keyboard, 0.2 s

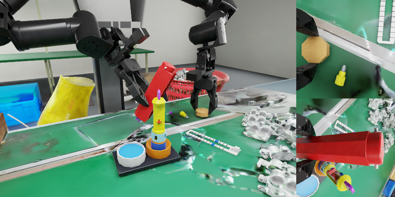R 2 227 579, 54 78 -31, -40 -8 -91, 47. L 242 343 747, 1 100 0, -75 0 66, 58. Camera 366, -1 34 94, 100 2 0

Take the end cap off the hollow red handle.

R> x16 L> f4 x16
